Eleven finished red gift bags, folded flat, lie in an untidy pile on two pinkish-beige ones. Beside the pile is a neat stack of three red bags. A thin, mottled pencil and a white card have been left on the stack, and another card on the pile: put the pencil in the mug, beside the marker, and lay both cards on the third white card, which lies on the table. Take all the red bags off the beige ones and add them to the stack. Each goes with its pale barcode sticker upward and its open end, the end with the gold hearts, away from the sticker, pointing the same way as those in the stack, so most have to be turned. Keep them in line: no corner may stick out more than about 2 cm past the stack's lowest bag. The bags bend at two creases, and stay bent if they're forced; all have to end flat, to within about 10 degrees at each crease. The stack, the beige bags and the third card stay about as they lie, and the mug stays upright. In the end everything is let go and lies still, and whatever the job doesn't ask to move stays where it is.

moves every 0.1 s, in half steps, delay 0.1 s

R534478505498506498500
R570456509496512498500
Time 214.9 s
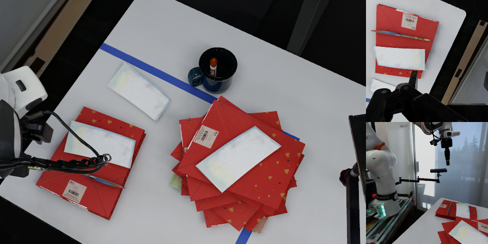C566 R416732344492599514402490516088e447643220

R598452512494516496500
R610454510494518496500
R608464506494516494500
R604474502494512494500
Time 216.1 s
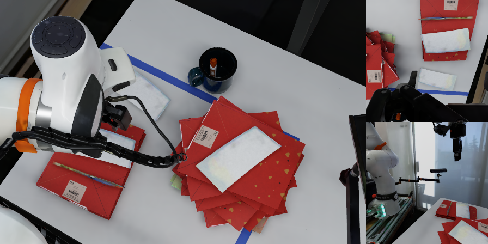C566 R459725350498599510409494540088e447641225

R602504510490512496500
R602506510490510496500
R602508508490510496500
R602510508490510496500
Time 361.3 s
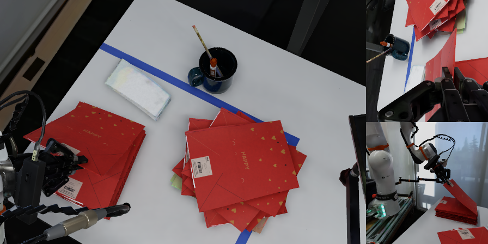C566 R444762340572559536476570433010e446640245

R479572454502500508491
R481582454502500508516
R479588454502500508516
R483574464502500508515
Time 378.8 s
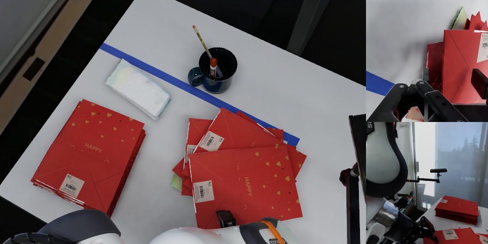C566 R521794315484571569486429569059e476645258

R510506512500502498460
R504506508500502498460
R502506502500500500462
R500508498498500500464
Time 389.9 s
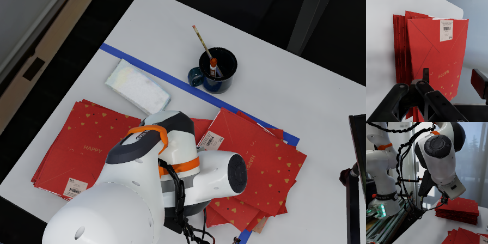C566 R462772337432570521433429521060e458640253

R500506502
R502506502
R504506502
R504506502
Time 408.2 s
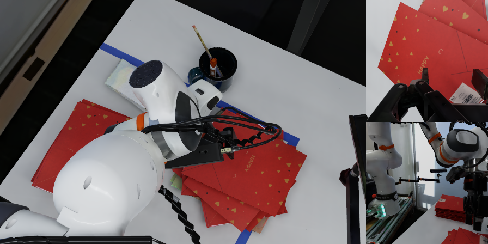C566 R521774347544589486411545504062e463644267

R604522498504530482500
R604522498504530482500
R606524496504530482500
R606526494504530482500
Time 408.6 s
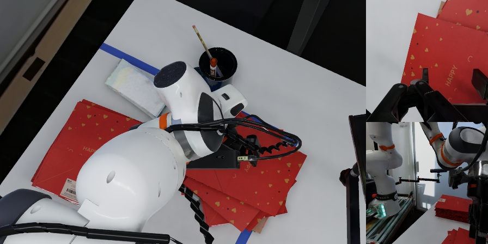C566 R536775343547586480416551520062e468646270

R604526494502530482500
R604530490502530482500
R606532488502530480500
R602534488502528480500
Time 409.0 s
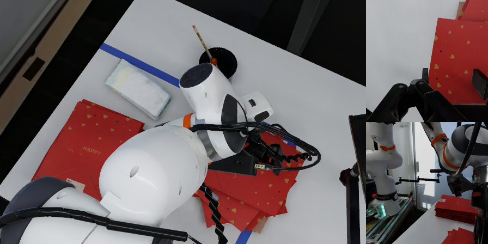C566 R548776340548584474423555532062e472648273

R602540482502518484500
R600542478500510488500
R594544476500504492500
R572538491502500494500
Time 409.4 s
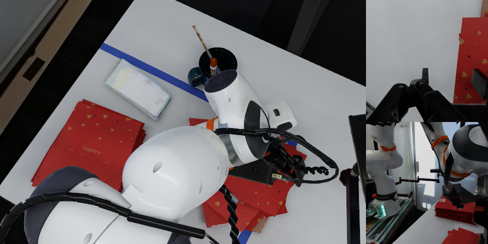C566 R561778334549581469429559540062e476651276

R560542497502498494500
R552542501502494494500
R548544503502494496500
R546544503502494496500
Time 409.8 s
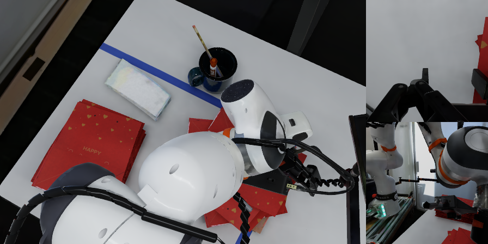C566 R568781329550581468431559541062e480653277

R540540507500496496500
R534540509500494496500
R530540513500494496500
R528542513502494496500
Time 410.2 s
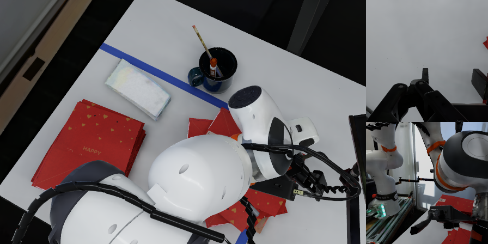C566 R571783328549581468431559542062e482654278

R528542513502494496500
R526542511502494496500
R526540513502494496500
R522536514502496496500
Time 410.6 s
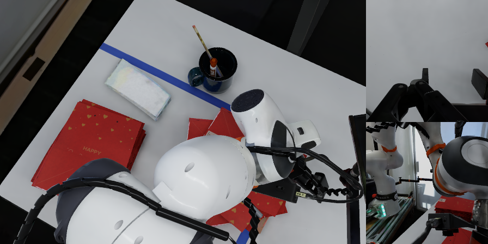C566 R572786327549581468430559541062e483655279

R520530516502496494500
R518528516502496494500
R516526516502496494500
R516526516502496496500
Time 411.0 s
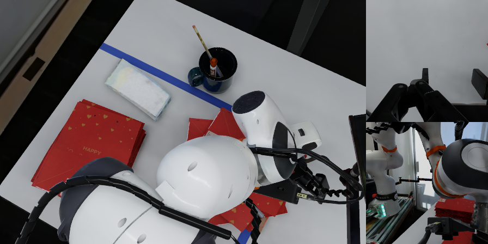C566 R573787327550581468430559541062e484656280

R516524516502496496500
R514524514
R510518510
R506510506
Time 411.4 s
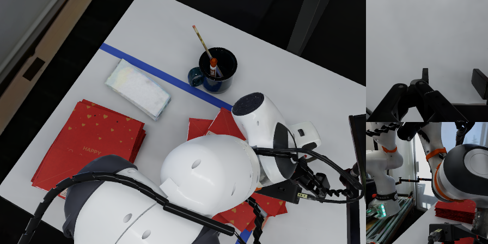C566 R575790329551580469431560540062e485658282

R502500504
R500494502
R498492500
R496494498
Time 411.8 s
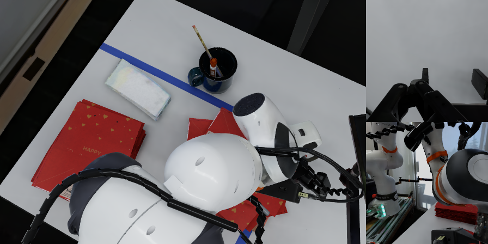C566 R576790330552580470431560540062e486659283

R496496496
R496496496
R496496496
R496496496
R496496496
R496496496
R480490504
R466486511
R444486523
R429490529
R419492532
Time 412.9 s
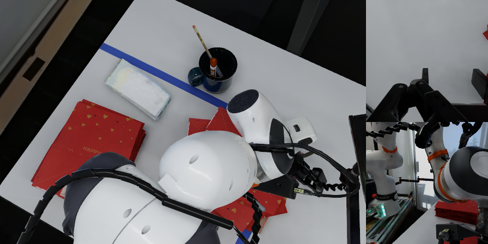C566 R571789334553580471430560539062e483658283

R415496532498506500500
R415496532498508502500
R417498532498508502500
R426478525498506502500
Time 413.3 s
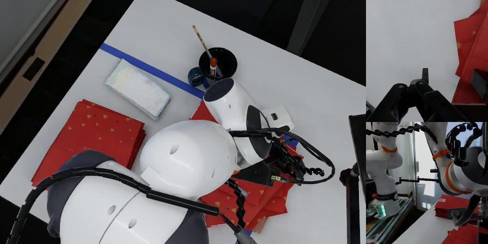C566 R561789339553580471431561539062e480657284

R436458519498506502500
R432454521494510504500
R422458526488514504500
R413468534484516506500
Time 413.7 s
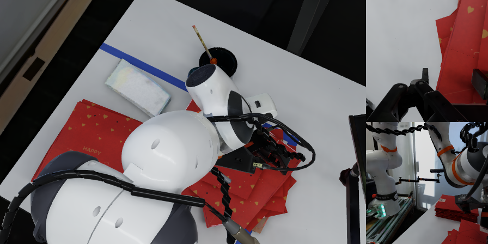C566 R552784344553579470432561540062e476655284

R431480531486512506500
R431492537484512506500
R433500539482514506500
R423508546480516508500
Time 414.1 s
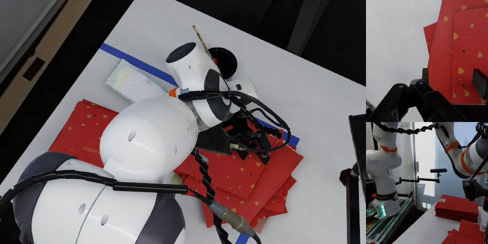C566 R540779349551577461434563540062e471655286

R439514543484514508500
R435520547484514508500
R431522547482516508500
R421522554480518508500
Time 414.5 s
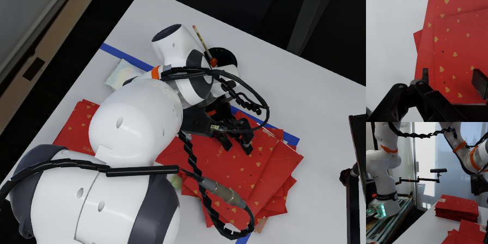C566 R531779354548575455434565539062e470658291

R435522547484516506500
R431526549484516506500
R427528549484518506500
R417528554482520508500
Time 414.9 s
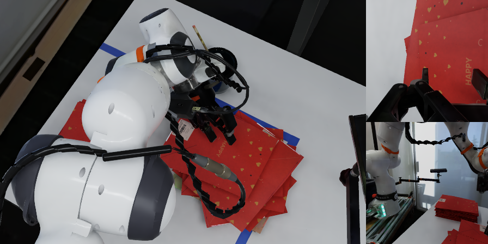C566 R521779360545572447436567537062e468664298

R431526547486518508500
R427530549484518508500
R423532550484520508500
R417534552482520508500
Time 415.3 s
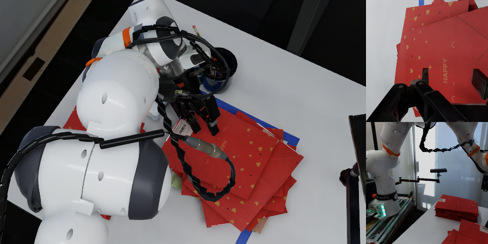C566 R512780366541569440437569536062e466671305

R429532547484518508500
R435534543486516508500
R443536537488516508500
R447534531488516508500
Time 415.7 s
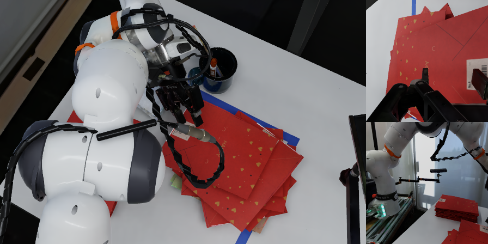C566 R503781371537565434438570535062e463681312

R451532527490514508500
R456530523492514508500
R460528519492512508500
R464526515492512508500
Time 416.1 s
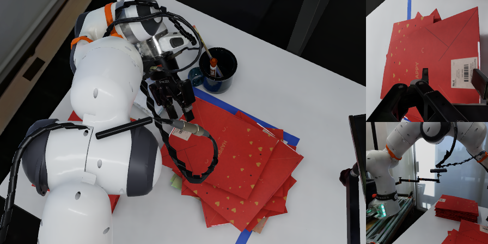C566 R498783375534563430439571534062e462689317

R466526513494512508500
R466526513494512508500
R466526511494510508500
R472524507494510508500
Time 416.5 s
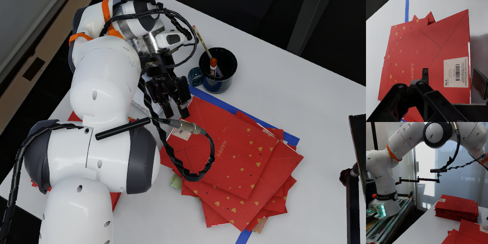C566 R495784377533562429440572534062e461694319

R476522504496508508500
R480522500496508508500
R482520498496508508500
R484518496496508508500
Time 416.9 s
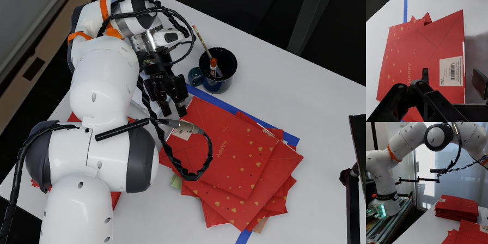C566 R494784378532561428440572534062e460697320

R484518494496508508500
R488518496496506506500
R494514498498504504500
R498508500
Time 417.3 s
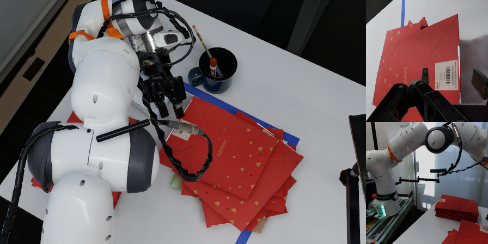C566 R492786378529561426439571535062e460699321

hold
hold
R500494498
R500496498
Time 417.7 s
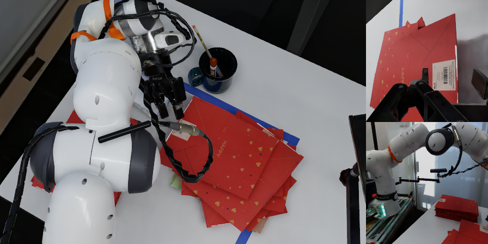C566 R492787378528561426439571535062e461701321

R500496498
R500496498
R500496498
R500496496
R500496496
R500496496
R512520484500496500500
R525544469500492500500
R529550469500490500500
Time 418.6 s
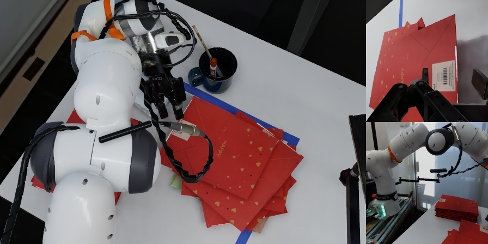C566 R492789377528561426438571535062e461700321

R539554467502492500500
R549552471502492498500
R544536481502494496500
R536522489502494496500
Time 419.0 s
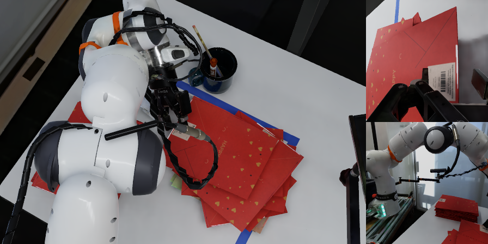C566 R495796373527561425437570534062e463699320

R524510498504494496500
R518504504504492496500
R516502506504492496460
R516500506504492496460
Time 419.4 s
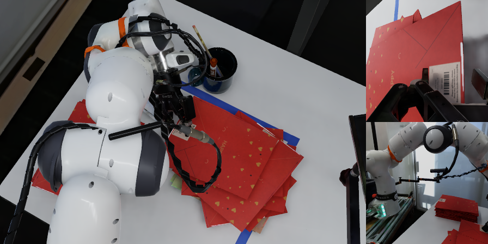C566 R497798371527560425437570534060e464699320

R516502506504492496460
R516502506504492496460
R514504504502494496460
R510508504502496498468
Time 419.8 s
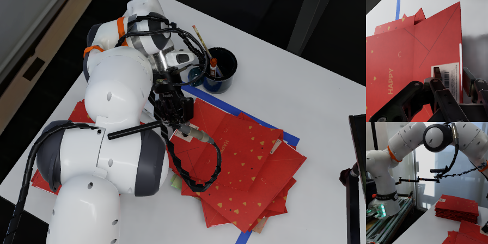C566 R498797371529561426437570534032e464698320

R508514502502496498470
R508516502502498500471
R506516502502498500471
R504514504
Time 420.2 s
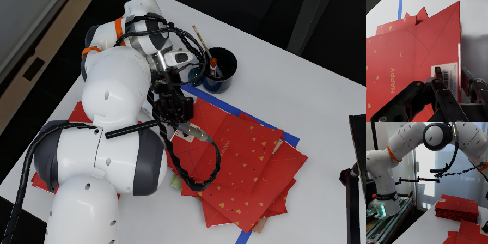C566 R498796371531561427438571533030e464696319

R504514504
R504514504
R504514504
R500484510
R494454514
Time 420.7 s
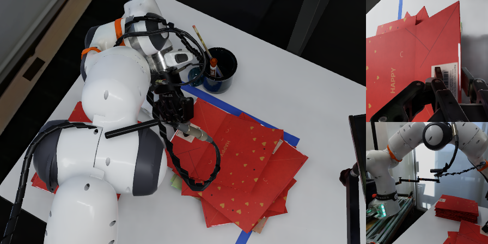C566 R499796371531561427438571533030e464695319

R500416512
R504384506500500502473
R514364492498502502476
R522358482496502502480
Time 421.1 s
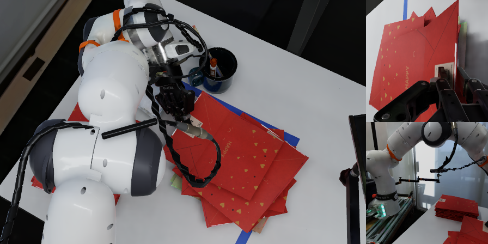C566 R500787373532562428438571534018e463691318

R529358469494502502486
R537362461494502502490
R547370453494502502491
R555374449494502502491
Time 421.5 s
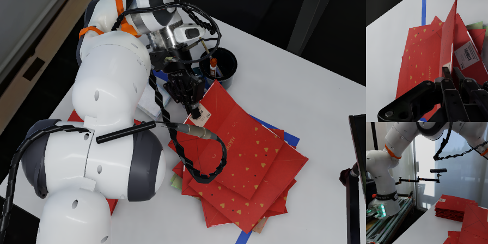C566 R506769371532563429438570534010e464681313

R537368457494502502491
R515360470494502502491
R496392480494502502491
R486428488494502502491
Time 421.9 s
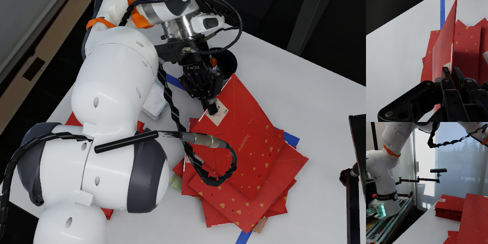C566 R514752367531563429438570534010e465673307

R484460492494502502491
R484478494492502500491
R484484494492502500491
R486482496494502500491
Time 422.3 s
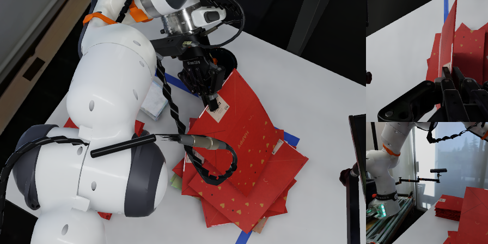C566 R514747366531563429437570534010e465671306

R488484500
R492486502
R498490504
R500496506
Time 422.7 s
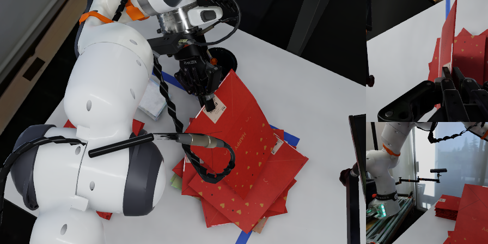C566 R512745365531561427438571533010e464671306

R502502504
R502506504
R502508502
R502506502
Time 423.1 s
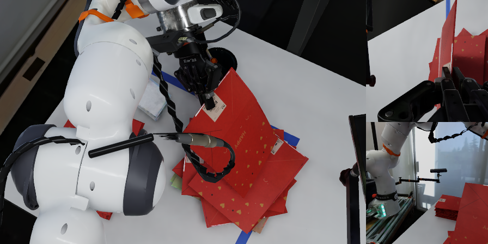C566 R512745365531561427438571533010e464671306

hold
hold
hold
hold
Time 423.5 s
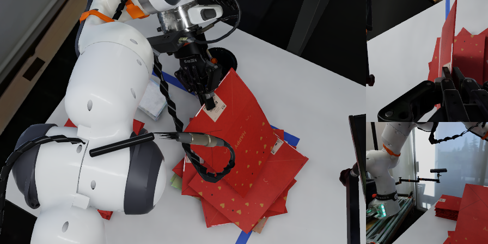C566 R512745366531561427438571533010e464672306

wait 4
R478486492500484500491
R460472487500466500491
R436468477502452500491
R419468470504444498491
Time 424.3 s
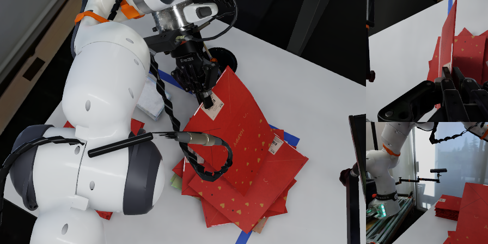C566 R509743367538561430434571526010e462668304

R413474458506440498491
R415480450506440500491
R419488444504438500491
R423494444504440500491
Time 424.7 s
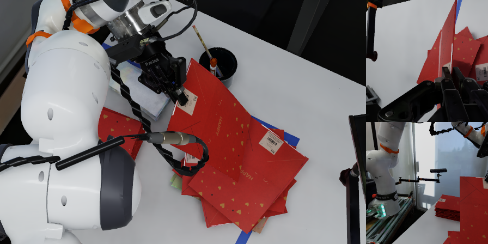C566 R494739365556561444430571507010e455657293

R425498443506440500491
R425500445506440502491
R427500447506438502491
R427498449506438502491
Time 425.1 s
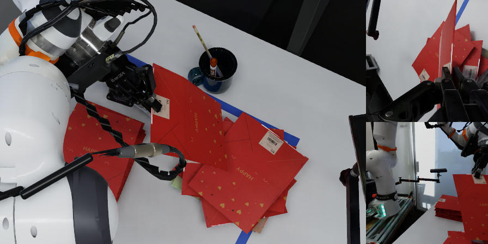C566 R483739361568561459430571489010e450649281

R425498449506438504491
R425500451506440504491
R425500451506440504491
R425502453506440504491
